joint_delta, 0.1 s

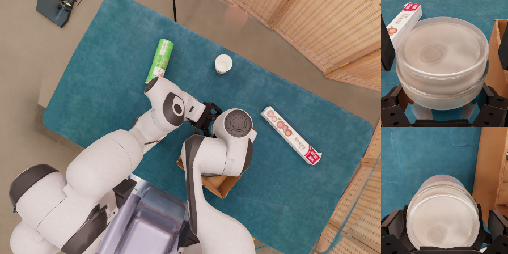R joints 9 10 13 -118 -2 126 69, 526 -30 220, -3 0 -100, -100 0 3, 85. L joints -11 17 -1 -125 -75 124 89, 528 -23 174, 1 -82 -57, -100 -1 0, 66. Camera 445 51 1196, 3 2 -100, 51 -86 0

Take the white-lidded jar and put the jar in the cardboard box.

R501499498490487521502460 L500500500500500500500460
